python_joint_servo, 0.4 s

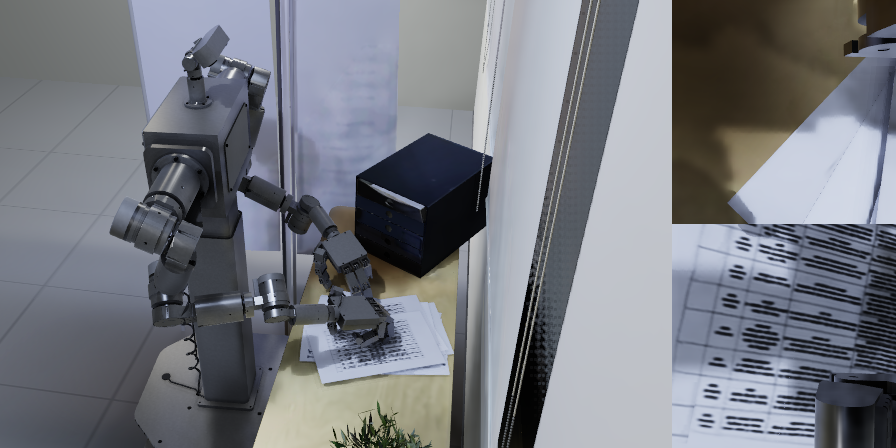R joints -115 115 -118 103 1 -21 145, 395 -136 45, -20 17 -97, -98 3 20, 95, tips -59 -42 149, -89 -149 147, -67 -172 144, -6 -90 64. L joints -73 -100 -86 82 -83 -47 -60, 351 61 30, -15 2 -99, 87 -48 -14, 94, tips -60 62 142, -80 167 130, -58 193 128, -11 105 32. Camera 491 -1561 1374, -8 82 -56, 99 10 0
right.servo_j([-2.002, 2.013, -2.059, 1.800, 0.014, -0.370, 2.535])
right.gripper.move(0.095)
right.move_thumb(-0.059, -0.042, 0.149)
right.move_index(-0.089, -0.149, 0.147)
right.move_middle(-0.067, -0.172, 0.144)
right.move_ring(-0.006, -0.090, 0.064)
left.servo_j([-1.277, -1.749, -1.506, 1.426, -1.453, -0.829, -1.045])
left.gripper.move(0.094)
left.move_thumb(-0.060, 0.062, 0.142)
left.move_index(-0.080, 0.167, 0.130)
left.move_middle(-0.058, 0.193, 0.128)
left.move_ring(-0.011, 0.105, 0.032)

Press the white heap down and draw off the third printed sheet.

right.servo_j([-2.012, 1.962, -2.030, 1.849, 0.067, -0.375, 2.529])
right.gripper.move(0.096)
right.move_thumb(-0.059, -0.043, 0.149)
right.move_middle(-0.068, -0.174, 0.144)
left.servo_j([-1.275, -1.749, -1.504, 1.432, -1.433, -0.818, -1.065])
left.gripper.move(0.096)
left.move_index(-0.081, 0.168, 0.130)
left.move_middle(-0.061, 0.198, 0.127)
